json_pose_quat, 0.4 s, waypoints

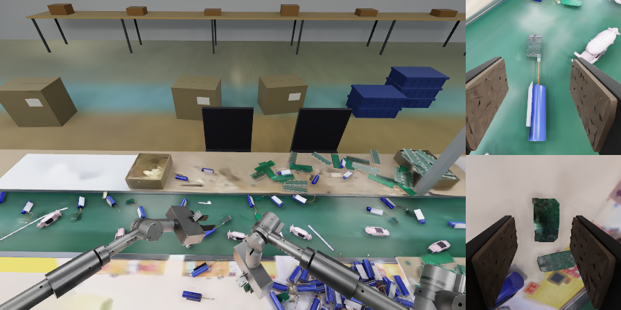R 374 -63 42, 1 0 -100, 86 52 0, 37. L 583 97 90, 44 -63 -64, -82 -57 -1, 43. Base. Camera 83 0 890, 75 -1 -66, -1 -100 0
{"right": {"position": [0.374, -0.063, 0.042], "rotation": [0.004, 0.491, 0.871, 0.000], "gripper": 0.037}, "left": {"position": [0.583, 0.097, 0.090], "rotation": [0.194, 0.801, -0.422, 0.378], "gripper": 0.043}, "base": [0.000, 0.000, 0.000]}

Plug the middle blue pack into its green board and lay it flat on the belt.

{"right": {"rotation": [0.004, 0.492, 0.871, 0.000]}, "left": {"position": [0.582, 0.100, 0.092], "rotation": [0.193, 0.802, -0.421, 0.378], "gripper": 0.042}}
